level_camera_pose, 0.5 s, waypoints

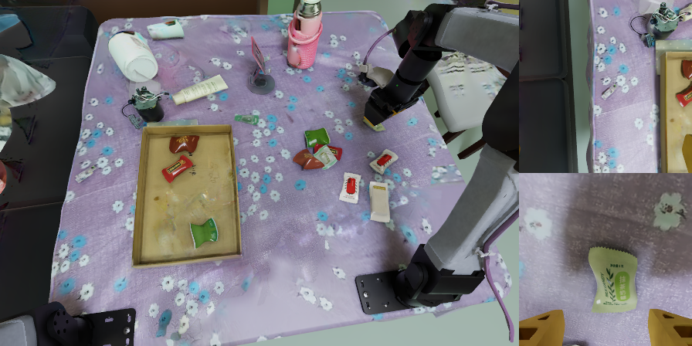R 330 516 402, 0 100 -5, 85 2 52, 46. L -364 240 201, -5 87 49, 99 0 11, 93. Camera 559, 5 90 42, 100 -5 0
R583629351500600495585502552046 L409560300495587549599500511093

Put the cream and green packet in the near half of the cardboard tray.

R583638352500600498584501554041
